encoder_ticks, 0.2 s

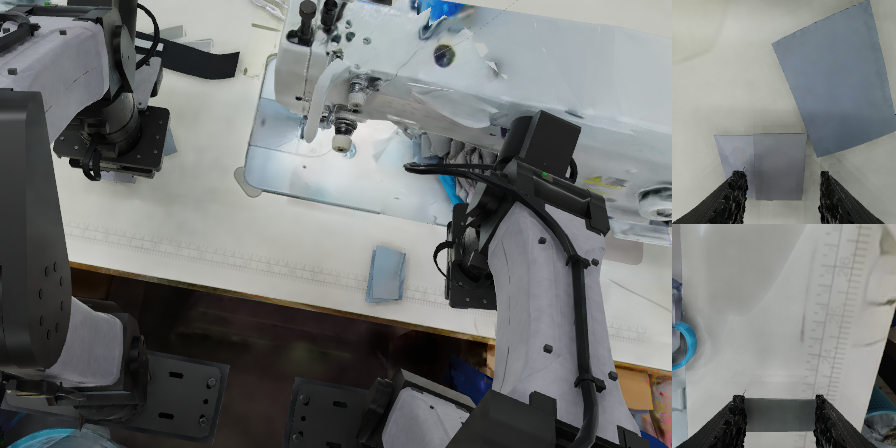R joints -12 72 36 -49 7 72, 179 -200 44, 4 -14 -99, -100 -9 -3, 35. L joints 11 91 45 -44 -3 6, 236 193 19, 1 4 -100, 7 -100 -4, 38. Camera -3 -2 708, 30 -7 -95, 17 -98 12
1913,2864,2454,1485,2128,2866,35,2176,3083,2565,1552,2019,2121,38

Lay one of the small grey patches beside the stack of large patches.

1938,2885,2423,1498,2135,2948,32,2176,3083,2565,1552,2018,2121,37
